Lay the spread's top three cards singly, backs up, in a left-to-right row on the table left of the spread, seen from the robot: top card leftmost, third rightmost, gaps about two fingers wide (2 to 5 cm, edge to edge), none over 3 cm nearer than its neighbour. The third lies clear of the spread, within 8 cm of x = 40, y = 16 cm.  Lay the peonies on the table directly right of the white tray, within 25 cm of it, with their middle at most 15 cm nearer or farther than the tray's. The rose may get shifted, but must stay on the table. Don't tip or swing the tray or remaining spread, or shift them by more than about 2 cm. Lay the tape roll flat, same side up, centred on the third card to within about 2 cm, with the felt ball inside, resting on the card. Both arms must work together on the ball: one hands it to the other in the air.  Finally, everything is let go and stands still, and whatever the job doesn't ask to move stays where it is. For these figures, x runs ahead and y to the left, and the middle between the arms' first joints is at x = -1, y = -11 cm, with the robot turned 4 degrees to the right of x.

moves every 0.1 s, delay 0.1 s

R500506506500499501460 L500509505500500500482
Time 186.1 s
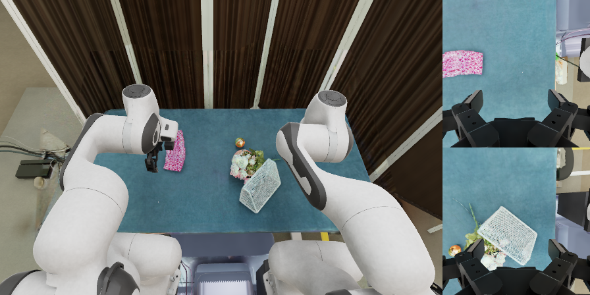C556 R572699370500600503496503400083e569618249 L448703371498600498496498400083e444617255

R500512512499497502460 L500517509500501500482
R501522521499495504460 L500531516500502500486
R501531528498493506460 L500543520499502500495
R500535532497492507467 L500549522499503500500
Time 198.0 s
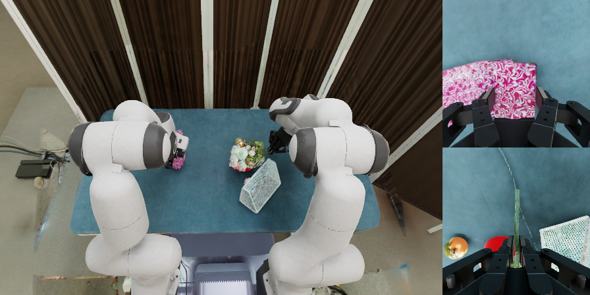C556 R564759419462591487542504409008e572627336 L449771409501600501482501402053e447623334

R499492503495500498492 L500497498
R499494502495500498492 L500498498
R500496501496500498492 L500499498
R499496500496500499492 L500499498
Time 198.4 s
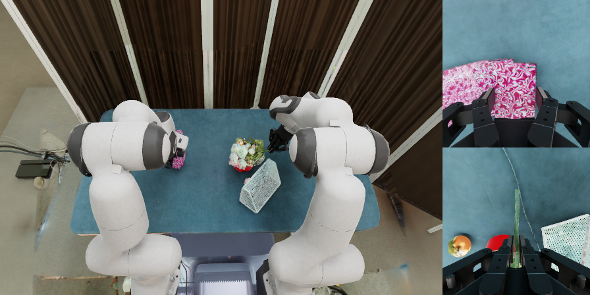C556 R563758420462592486541504409008e572627336 L449771409501600501482501402053e447622333

R499497500496500499492
R499497500496500499492
R500497501496500499492
hold
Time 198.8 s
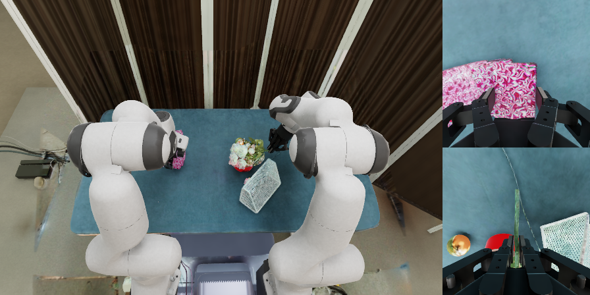C556 R563757419462591484542501409008e572627336 L449771409501600500482500402053e447622333

hold
R502503501
R502504500
R501505500
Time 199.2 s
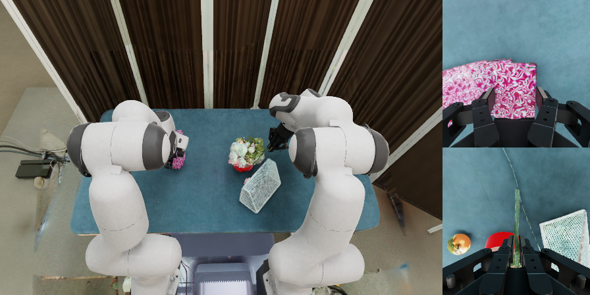C556 R563756420463591483541500409008e572627336 L449771409501600500482500402053e447622333

R500504501
R500502501
hold
hold
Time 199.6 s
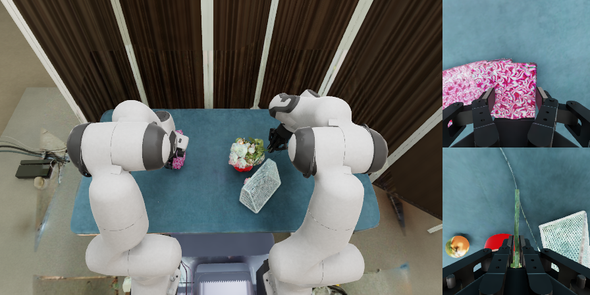C556 R563757420463591482541499409008e572627336 L449771409501600500482500402053e447622333

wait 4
R509499504501506500492 L491501498500499501500
R518499509501512500492 L482501496500498501500
R525499513501518500492 L468501492500497500500
R528500516501521500492 L457501489500496500500
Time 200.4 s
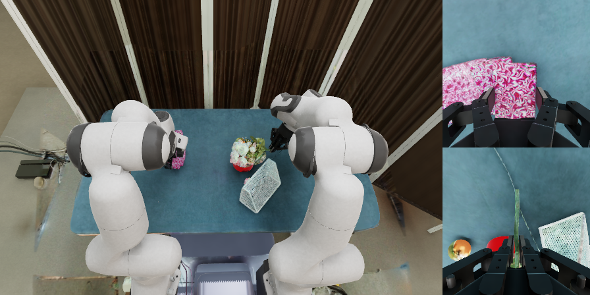C556 R567756421462591484535498406008e573627337 L447771408500600499484499401053e446622333

R526501517502520500492 L454501488
R525502518502520500492 L452500487501498500500
R524503519502520500492 L453499487
R524504519502521501492 L453499487502498500500
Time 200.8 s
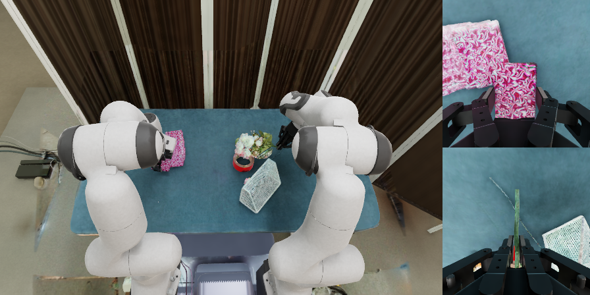C556 R575756424461592492517498402008e575628337 L432772404500600498488498401053e442622332

R517504515502516501492 L467499491
R518504514502516500492 L467500491503499499500
R519503514501517500492 L465500491503499499500
R522503516501519500493 L458501490503498499500
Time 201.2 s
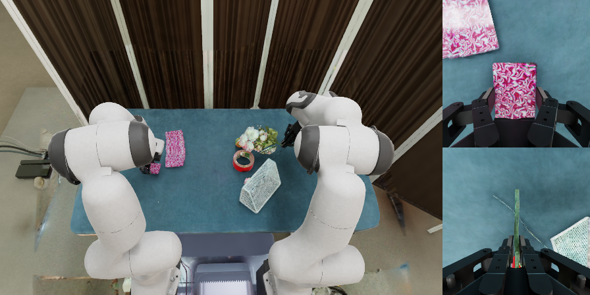C556 R581756427460591497502498400008e576628337 L422771401500600497490497401053e438621331

R518503513502515500493 L467501492503499499500
R519503511502516500493 L465501492503499499500
R519503509502518500493 L464501492503498499500
R521503508502520500493 L459501491503498500500
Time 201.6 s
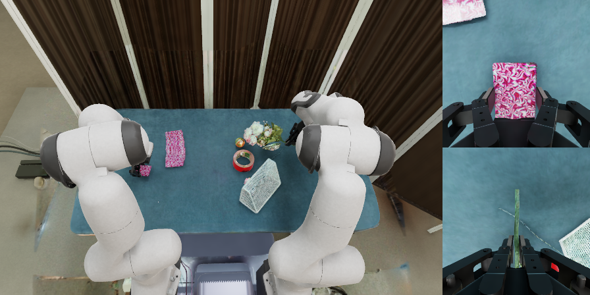C556 R587756430460591504486498401008e577629338 L409772397500600497493497400053e434621330

R516503505502515500493 L468501493503498500500
R517504500502516500493 L465502493503498500500
R517504497502517500493 L463502494503498499500
R519504494501520499493 L457503493503498499500
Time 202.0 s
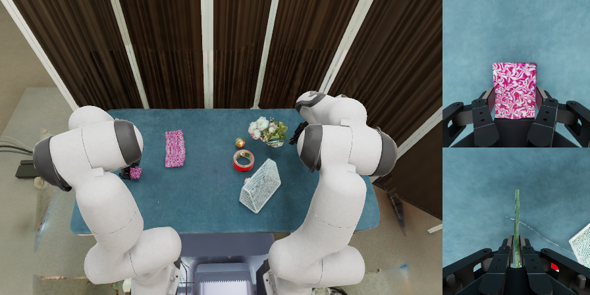C556 R591756432460591509474499403008e578629338 L400772394500600497496497400053e431621329

R514503494501515499493 L465503496503499500500
R516501487501513499493 L462503497503498500500
R518500480502512499493 L460504498503498500500
R523499474502513499493 L454505497503498500500
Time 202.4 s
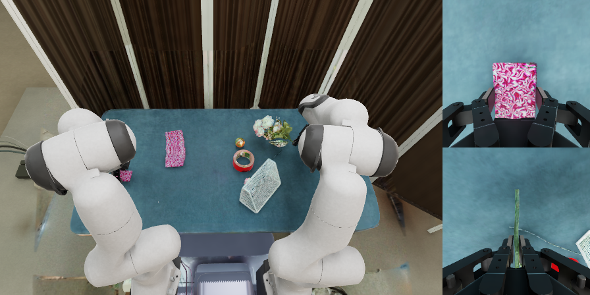C556 R597759430463592513462498407008e579628337 L389771390500600498499498400053e427621328

R517497476502510500493 L463506499
R515496468502510500493 L462508499502499500500
R514496462502510499493 L462508499501498499500
R515497454502511499493 L457509498
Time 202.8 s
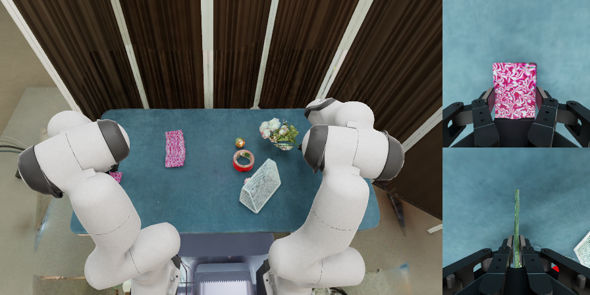C556 R602759424464592515455497411008e580626334 L379771388500600499501499400053e424622327

R511496460503509499493 L464508499
R510496457503508499493 L469510499501499499500
R510496454503508498493 L475511500
R511497449503509498493 L476512501501499499500
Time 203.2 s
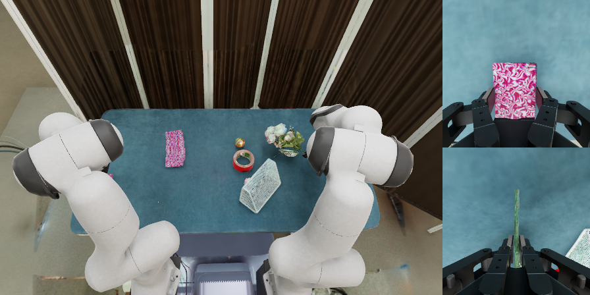C556 R606760413465592517448497414008e581623329 L370771385500600499503499400053e421623328

R508496457503507498493 L481511502
R508496455503507498493 L485514503
R509496454503508498493 L489517504
R511497449503509498493 L491519505
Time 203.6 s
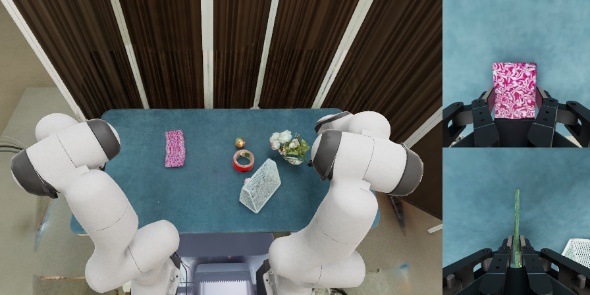C556 R610761401467592520442497419008e582620323 L367774384500600499504499400053e418625329

R509497457503507498493 L492517505
R509497456503507498493 L492514506
R509497454503507498493 L492510507
R511497449502508498493 L492508507
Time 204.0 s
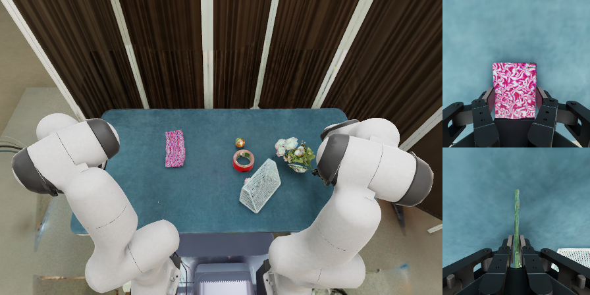C556 R614761391469592522437497422008e583617318 L367776384501600498504498400053e417626331

R508497458502507498493 L492507507
R508497456502507497493 L493507507
R509497455503507497493 L494507505
R510498450503508497493 L496505504
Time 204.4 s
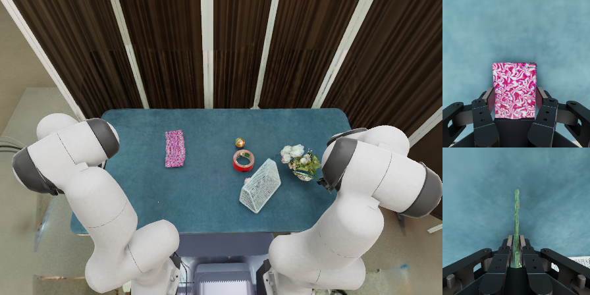C556 R618762378471593524431497427008e583615312 L365777385500600500504500400053e417627332

R507498460503506497493 L498503502
R506501463502506497493
R504504468502506497493
R503505472502505497493
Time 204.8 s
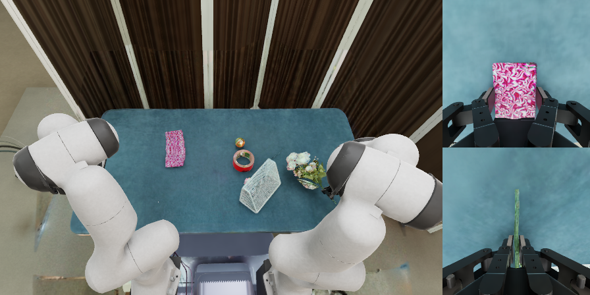C556 R621763369472593526427497431008e584614308 L365778386500600500503500400053e416628333

R502509477502503497493
R501512482502502497493
R501514486501501497493
R502514487
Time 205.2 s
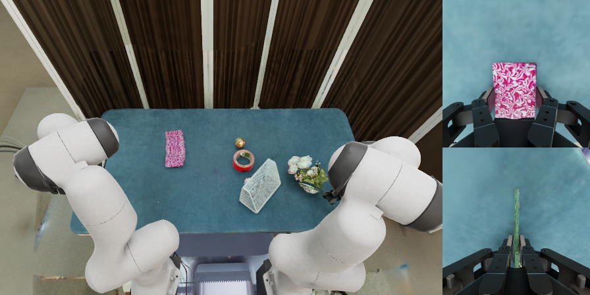C556 R621765367473592528426499433008e585614309 L365778386500600500503500400053e416628333

R502515489
R502514490
R503514492
R503514494
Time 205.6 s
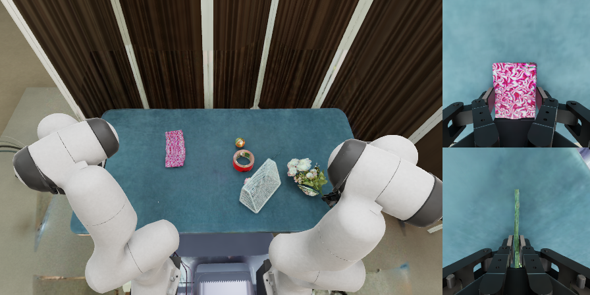C556 R620768365473592528426498433008e585615311 L365778386500600500503500400053e416628333

R504515495
R504512495
R505510495
R505507495
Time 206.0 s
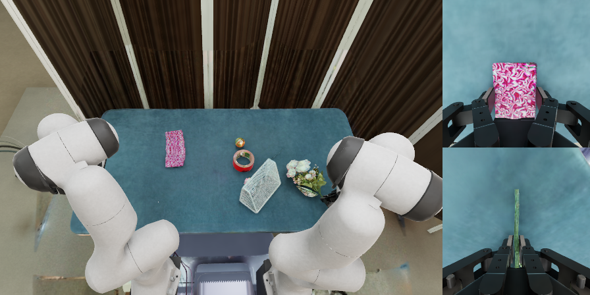C556 R620771365473592528426498433008e586616314 L365778386500600500503500400053e416628332

R505505495
R504504494
R504504494
R502504494
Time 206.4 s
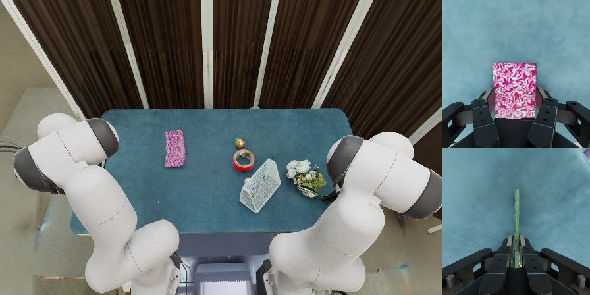C556 R621771365474592528426499433008e586616314 L365778386500600500503500400053e416628332

R501503494
R500503494
R500502495
R499502496
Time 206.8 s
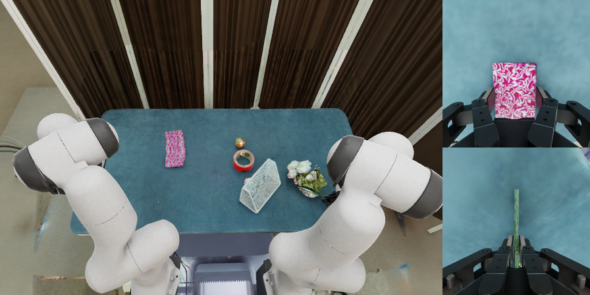C556 R622771365475593528426500433008e586617315 L365778386500600500503500400053e416628332

R499501497
R499501498
hold
hold
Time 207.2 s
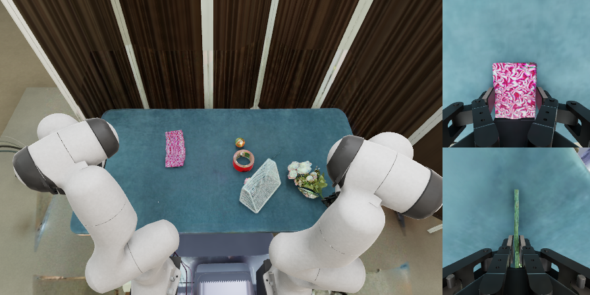C556 R622772364476593528426500433008e586617315 L365778385500600500503500400053e416628332

hold
R499500500500500501529 L500500501500500500513
R499500500500500501529 L500500501500500500513
R499500500500500501527 L500500501500500500510
R500499502500500501518
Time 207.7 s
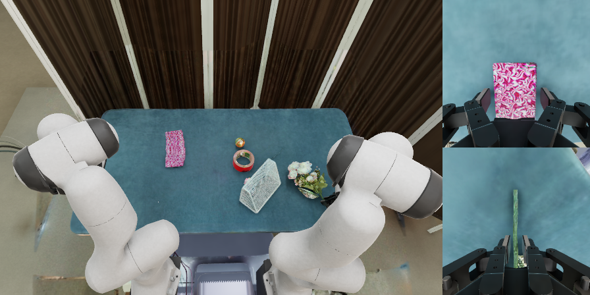C556 R621772363475593527426500433026e586617315 L365778386500600500503500400066e416628332

R500498503501500500510
R500497503
R500497503
R500497503
R500497503
R500497503
R500497503
R500497503
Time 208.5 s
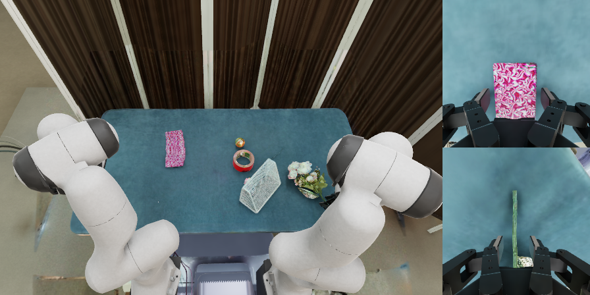C556 R621772363475593527426500433036e586617315 L365778386500600500503500400067e416628332

R502489499 L499496500
R504480495 L499492500
R507468491 L502483501
R507458487 L504474500
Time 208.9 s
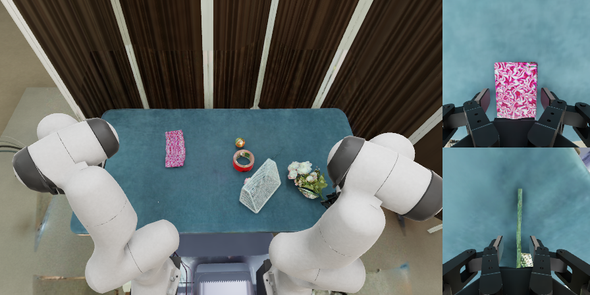C556 R624767364477594527427501432036e585615308 L365775387500600502503502400067e418627331

R502452489500498501500 L520477503
R496448492500494500500 L534483505498499499500
R492451494499492499500 L543491505
R488455497499490498500 L548496506497499500500
